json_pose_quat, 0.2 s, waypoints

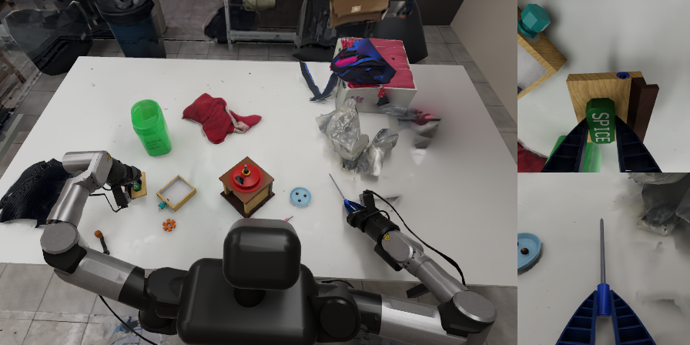R 407 -352 37, 78 34 -52, 37 -93 -4, 14. L 439 483 80, 30 -8 -95, -31 93 -18, 28. Camera -130 -32 1051, 55 3 -83, 5 -100 0
{"right": {"position": [0.407, -0.352, 0.037], "rotation": [0.112, -0.858, -0.155, -0.476], "gripper": 0.014}, "left": {"position": [0.439, 0.483, 0.080], "rotation": [0.144, -0.170, 0.973, -0.066], "gripper": 0.028}}

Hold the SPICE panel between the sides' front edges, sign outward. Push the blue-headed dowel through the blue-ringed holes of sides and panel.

{"right": {"position": [0.400, -0.340, 0.049], "rotation": [0.136, -0.856, -0.146, -0.476], "gripper": 0.000}, "left": {"position": [0.436, 0.469, 0.096], "rotation": [0.154, -0.273, 0.941, -0.125], "gripper": 0.000}}
